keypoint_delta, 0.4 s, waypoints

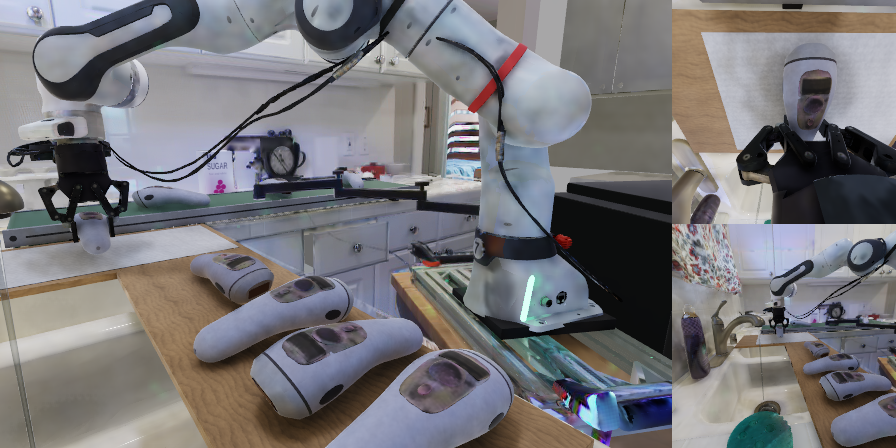R -449 184 713, 7 99 -7, 80 -2 59, 54. Camera 237, 0 22 97, 100 0 0

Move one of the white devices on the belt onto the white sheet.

R502511497528498523464501476
